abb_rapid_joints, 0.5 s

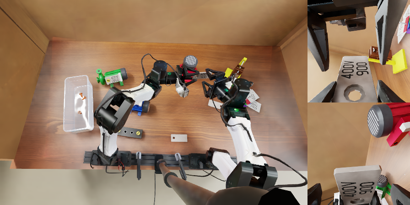R joints -7 65 37 6 -34 84, 361 -198 247, 83 46 -31, -33 -2 -94, 73. L joints -35 115 68 43 49 79, 367 -151 243, 12 -99 -3, -24 0 -97, 40. Camera -37 23 930, 36 2 -93, 4 -100 -1
T_ROB_R: MoveAbsJ [-6.8,64.9,36.9,6.2,-34.4,84.3], vmax, fine, tool0;
T_ROB_R: g_MoveTo 73.0;
T_ROB_L: MoveAbsJ [-34.8,114.6,67.8,43.3,49.0,79.2], vmax, fine, tool0;
T_ROB_L: g_MoveTo 39.7;

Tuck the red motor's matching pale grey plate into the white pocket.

T_ROB_R: MoveAbsJ [-10.4,69.7,38.3,7.8,-44.2,82.7], vmax, fine, tool0;
T_ROB_R: g_MoveTo 74.0;
T_ROB_L: MoveAbsJ [-34.9,114.5,67.6,43.3,49.0,79.0], vmax, fine, tool0;
T_ROB_L: g_MoveTo 29.5;
